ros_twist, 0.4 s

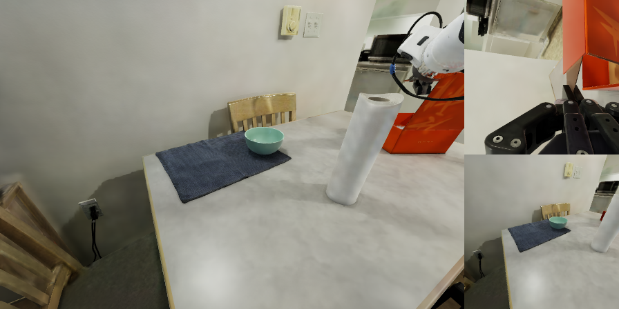R 538 -197 274, 47 -80 -37, -37 20 -91, 3. Camera 257 599 373, 77 -39 -51, -47 -88 -2

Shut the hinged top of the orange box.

twist: {linear: {x: 0.120, y: -0.066, z: -0.002}, angular: {x: 0.07, y: 0.14, z: 0.00}}
gripper: {position: 0.000}
